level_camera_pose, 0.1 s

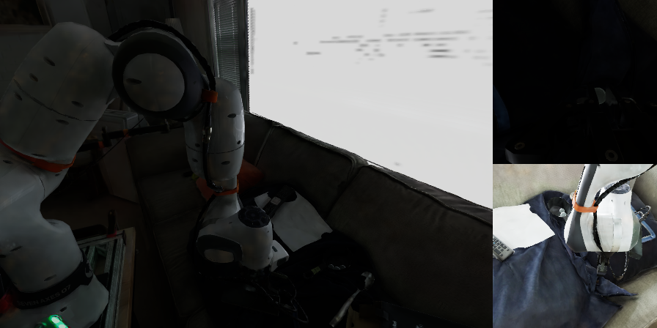R 20 685 448, 3 100 5, -96 2 27, 17. Camera 738, -1 45 90, 100 2 0
R505671362503600505404502527017

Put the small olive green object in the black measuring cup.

R513653364503600507408500540000
